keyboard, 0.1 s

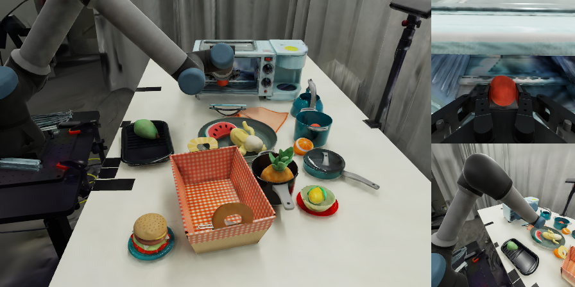R 27 449 1202, 2 57 82, 100 -1 -2, 37. Camera 542, 0 54 84, 100 0 0

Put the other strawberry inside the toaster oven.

> r1 x31
